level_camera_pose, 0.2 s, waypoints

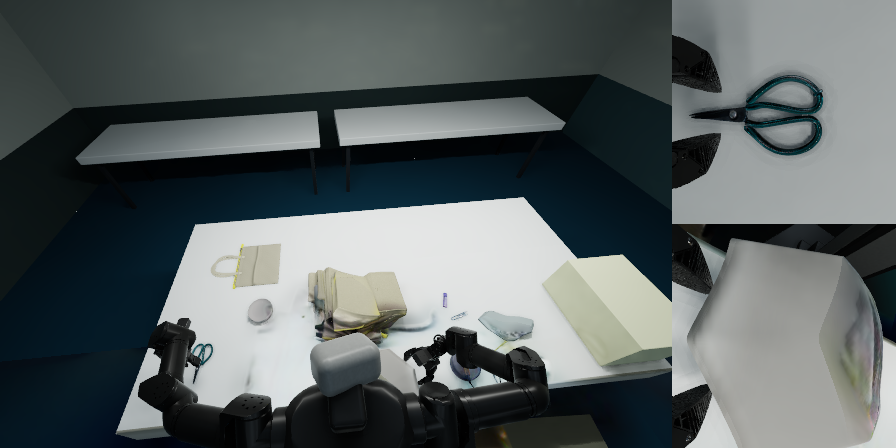R 297 1331 303, -44 87 -21, -43 0 90, 87. L -694 1288 331, 0 100 -5, 100 1 2, 42. Camera 1349, -2 73 68, 100 3 0
R574833326456587479457500590087 L326822333500600495600501502042

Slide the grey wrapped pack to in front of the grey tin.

R572833325456587479457500590087 L326822333500600495600500502042
